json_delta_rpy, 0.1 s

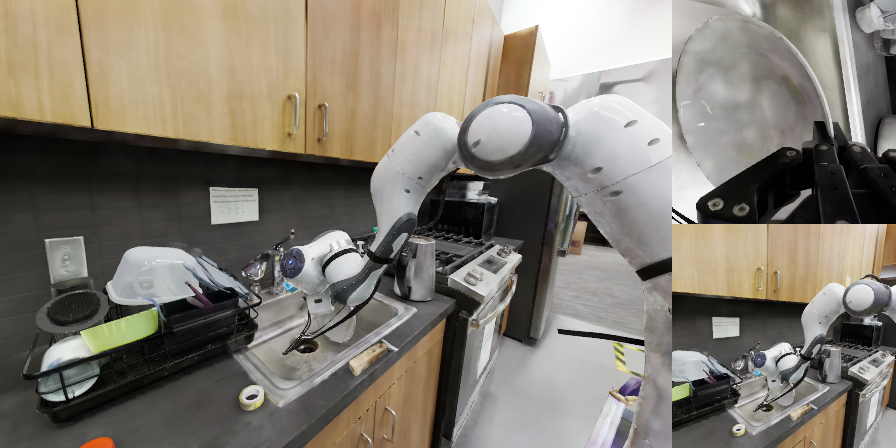R 682 54 180, 39 -72 -58, -7 -65 76, 5. Camera 60 539 558, 79 -58 -17, -59 -81 3

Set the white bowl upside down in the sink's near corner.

{"arm": {"position": {"x": -0.9, "y": -4.3, "z": -1.1}, "rotation": {"roll": -4.1, "pitch": 0.8, "yaw": 0.2}, "grip": 0.00}}
